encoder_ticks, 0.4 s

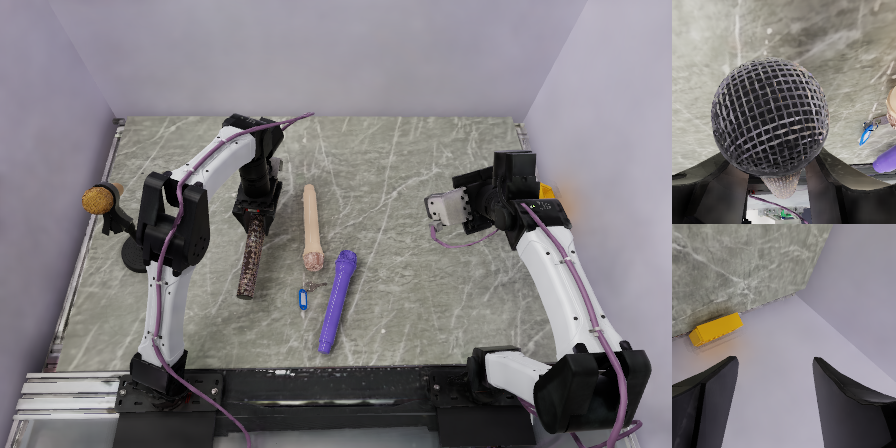R joints 3 66 59 -40 0 -105, 338 -323 234, 69 3 -73, 69 29 67, 57. L joints -22 128 110 -78 3 -14, 340 152 80, -12 -1 -99, -13 -99 2, 39. Camera -181 9 964, 51 -3 -86, -2 -100 3
2083,2800,2723,1591,2052,854,57,1803,3504,3295,1155,2082,1886,39

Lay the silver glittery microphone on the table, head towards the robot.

2083,2800,2723,1591,2052,854,57,1688,3513,3394,1123,2072,2154,11
